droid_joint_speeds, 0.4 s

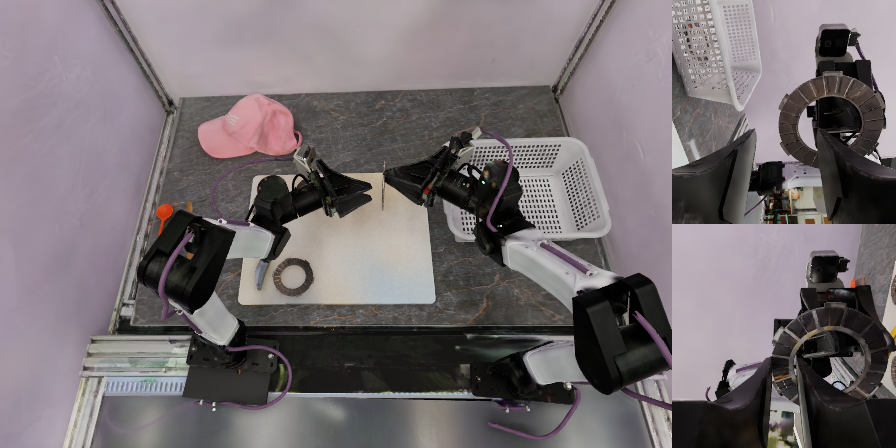R joints 24 84 44 40 -36 85, 312 -14 279, 48 88 2, 8 -2 -100, 19. L joints -21 96 32 66 39 -87, 319 43 201, 51 -86 4, -8 0 100, 48. Camera -133 5 945, 44 10 -89, 11 -99 -6

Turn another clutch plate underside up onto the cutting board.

[-0.01, 0.01, 0.01, 0.00, -0.01, 0.00, 1.00, -0.06, 0.00, 0.01, 0.00, -0.08, -0.03, 0.42]
